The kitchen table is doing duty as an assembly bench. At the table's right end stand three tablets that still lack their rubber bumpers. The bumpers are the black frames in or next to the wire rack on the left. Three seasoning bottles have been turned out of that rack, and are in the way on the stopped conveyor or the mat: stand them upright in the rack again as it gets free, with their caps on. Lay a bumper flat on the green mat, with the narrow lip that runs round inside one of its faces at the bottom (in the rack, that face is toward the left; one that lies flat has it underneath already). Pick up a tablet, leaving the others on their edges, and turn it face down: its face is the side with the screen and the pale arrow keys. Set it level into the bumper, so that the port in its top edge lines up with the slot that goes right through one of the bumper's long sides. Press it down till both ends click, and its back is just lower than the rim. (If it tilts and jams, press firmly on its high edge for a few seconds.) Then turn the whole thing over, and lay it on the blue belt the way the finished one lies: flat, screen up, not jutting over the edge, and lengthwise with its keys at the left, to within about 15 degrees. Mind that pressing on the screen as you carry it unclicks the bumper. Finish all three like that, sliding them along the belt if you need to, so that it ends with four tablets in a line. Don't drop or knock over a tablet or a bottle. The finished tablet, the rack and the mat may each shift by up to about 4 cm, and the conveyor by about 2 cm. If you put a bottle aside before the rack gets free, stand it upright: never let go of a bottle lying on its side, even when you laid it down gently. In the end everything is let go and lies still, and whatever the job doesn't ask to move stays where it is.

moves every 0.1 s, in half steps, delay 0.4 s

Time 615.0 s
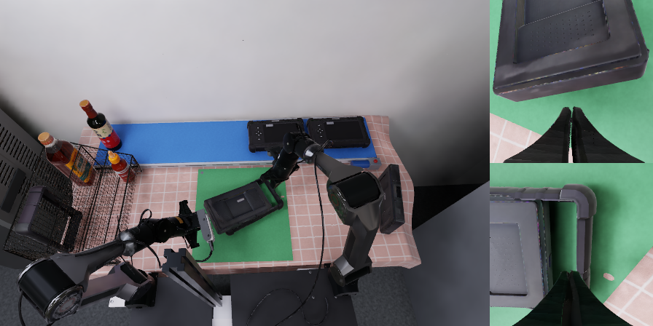C559 R518726361478597486585526546000 L459723331537585537530527409000

R496520496 L506494508487490489500
R496522496 L507494510487490489500
R496524496 L507492510487490489500
R496524494 L507492510487490489500
R498518496 L508492508490494491500
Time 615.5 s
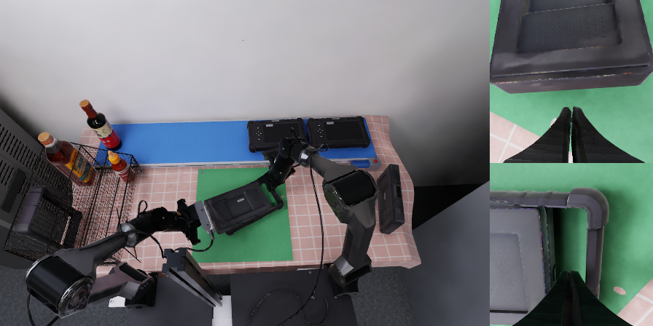C559 R515731361478597486585526545000 L459724331539588528540512409000

R498512496 L508492508494496494500
R500508496 L508492508
R500506496 L508490508
R500506496 L508490508
R500506496 L508490508
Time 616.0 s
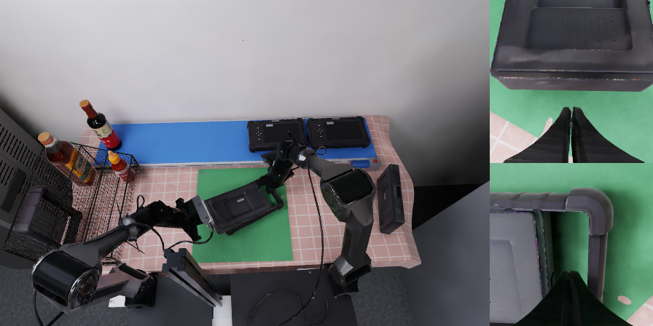C559 R515734360478597486586526545000 L459725332541588523546502411000

R500504498 L504492506
L502496504
hold
hold
hold
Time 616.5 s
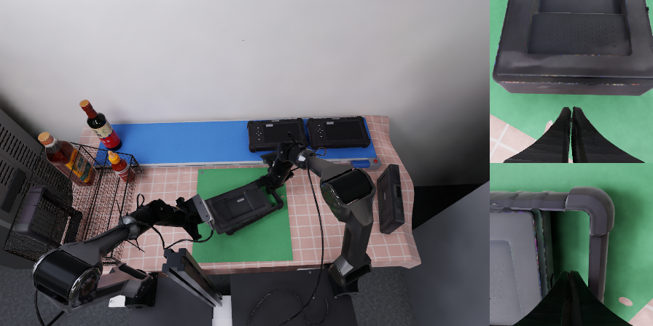C559 R514735360478597486586526544000 L459724332542588523546501411000

hold
R496502498 L508500502
R492504496500498502500 L514500507
R488506493 L520500509500500498500
R486508493 L522500509
R482502491 L517496511502496496500
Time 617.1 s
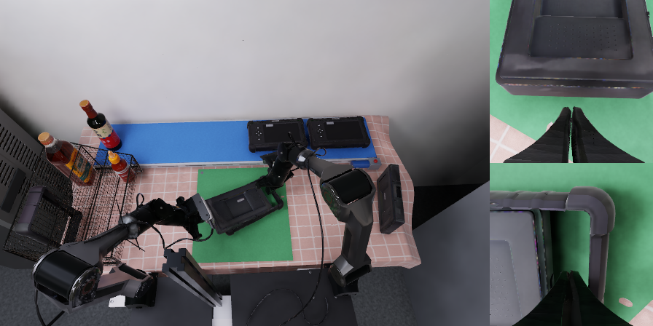C559 R514735360478597486585526545000 L460723333542588523547500412000

R481496489498500504500 L511492515504496496500
R481492489496502506500 L507488516506494496500
R475490485496502506500 L509486520508494496500
R469486480494502508500 L511482523508494494500
R463484478493502510500 L515478527510492493500
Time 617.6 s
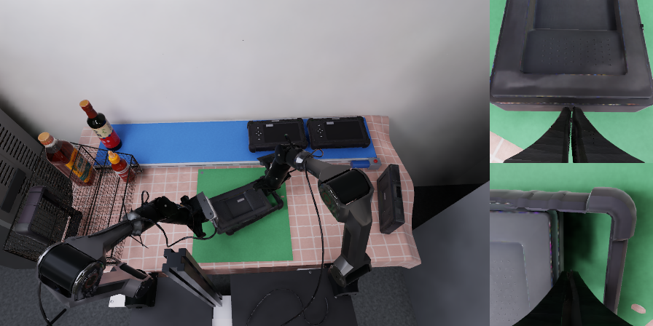C559 R512736359477596486584527547000 L463724333544587521546499411000

R463472478493502510500 L513478527510492493500
R463462478495500510500 L513476527510492495500
R463452478495500510500 L513474525512494495500
R463442476495500512500 L513472527512494493500
R463434474493498512500 L513470527514494493500
R463430474493498512500 L513468527514494493500
R473442481493498510500 L524466533514494493500
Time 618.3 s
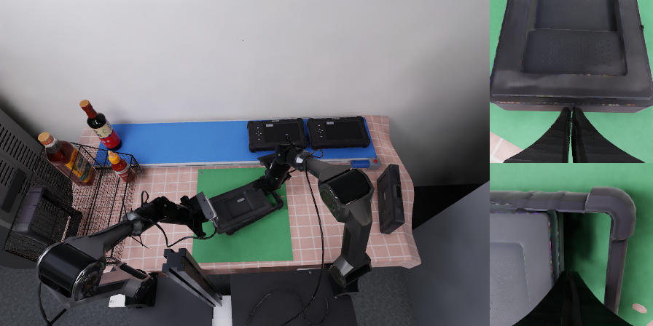C559 R512735358477596486585527545000 L463724333544587521546498411000

R485456487493498510500 L538466542514494493500
R492464492493498510500 L548464549516494493500
R496468496495496510500 L553462555516494493500
R494470494495496510500 L549462553516494493500
R490470491495496510500 L547462553516494491500
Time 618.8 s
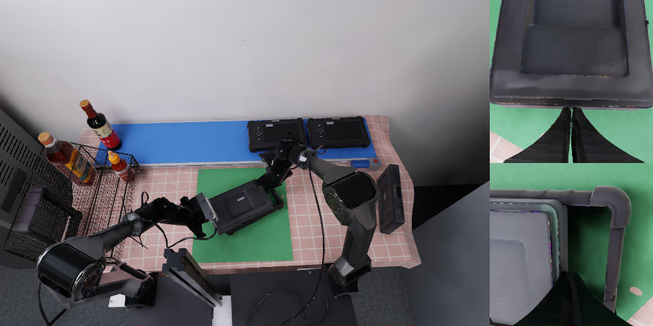C559 R513730359476596486585528545000 L463724333544587521547498412000

R483470487493496510500 L540462548516494491500
R479470485494494508500 L536462544516494491500
R473472481494494508500 L530470540514494491500
R469474478494496508500 L526480535514494493500
R467476476493496510500 L524484533514494493500
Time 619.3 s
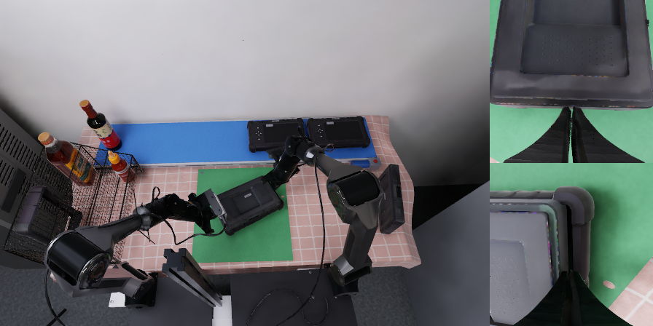C559 R519729362475596486585528544000 L469724336544587521546498411000

R465476476491496510500 L522486533514496493500
R465482476491496510500 L520488531514496493500
R465488474491496510500 L521488529512496493500
R463494474492496508500 L523486529512496493500
R465500474492498508500 L523484527512498493500
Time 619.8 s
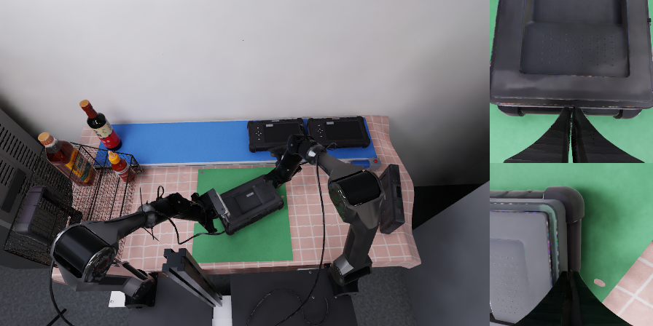C559 R520729363476596487585527545000 L470726337544588521547497412000

R471500478492498508500 L519482523512498493500
R477498481494498506500 L515482519510500495500
R483496485494498504500 L511482515508500496500
R489496487496498502500 L507486510508500498500
R494496492 L504490508506500498500
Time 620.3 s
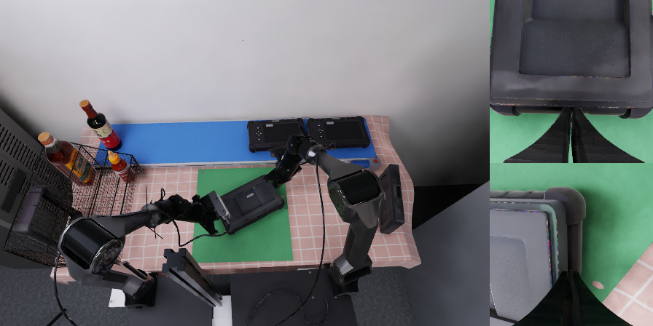C559 R520730363476596487585527545000 L471730337544587521547497412000

R498496496500498500500 L500494504504500500500
R506498500500500498500 L498498500
R510498505502500496500 L492502498502500502500
R512478505 L492482500
R510458505 L492462498
